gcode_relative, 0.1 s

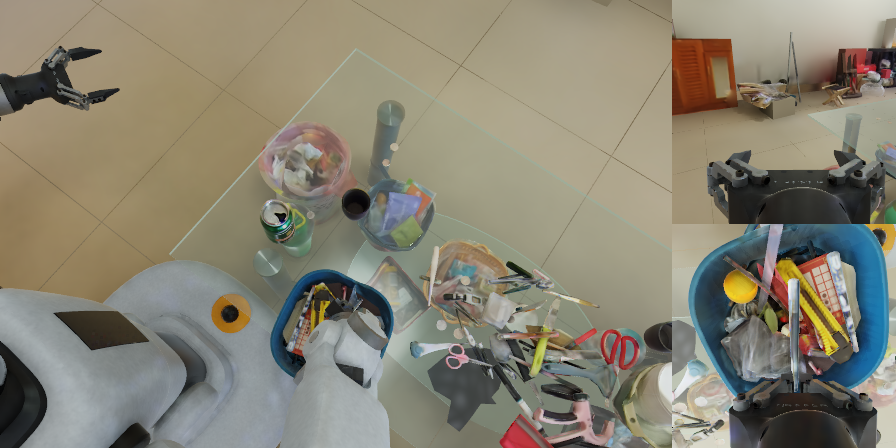R 357 -241 95, 30 12 -95, 3 99 14, 7. L 421 446 165, 89 -37 -27, -39 -92 0, 102. Camera 260 -276 1001, 22 18 -96, 63 -78 0

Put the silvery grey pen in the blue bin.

T1 G91 G1 X0.5 Y0.3 Z0.5 A0.0 B0.0 C0.0 S19.4
